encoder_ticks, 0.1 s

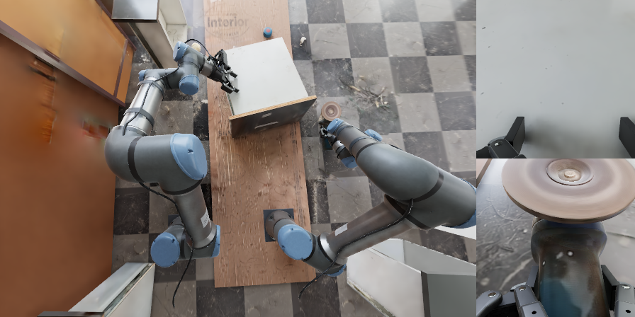R joints -122 -138 -95 -167 -114 157, 555 -629 40, 80 -3 -59, 0 -100 5, 57. L joints -88 -138 -71 -68 40 87, 751 -62 221, -5 -77 -64, -99 -5 13, 88. Camera 267 -24 975, 11 -3 -99, -5 -100 2
659,473,967,147,753,3834,57,1046,479,1245,1279,2504,3042,88

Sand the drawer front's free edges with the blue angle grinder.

659,473,967,147,753,3834,87,1045,477,1244,1277,2507,3042,87
